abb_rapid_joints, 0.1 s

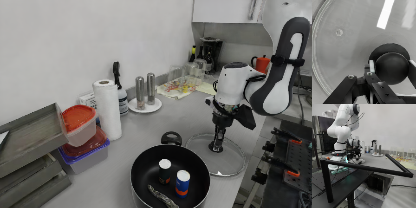R joints 9 26 -1 -152 -23 179 12, 379 93 50, 0 0 -100, -33 94 0, 46. Camera 246 656 523, 56 -68 -48, -77 -64 1
MoveAbsJ [9.3,26.0,-1.0,-152.0,-23.1,178.6,12.0], vmax, fine, tool0;
g_MoveTo 46.3;

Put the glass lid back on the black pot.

MoveAbsJ [1.3,15.8,7.4,-155.3,-20.4,171.2,9.0], vmax, fine, tool0;
g_MoveTo 6.3;
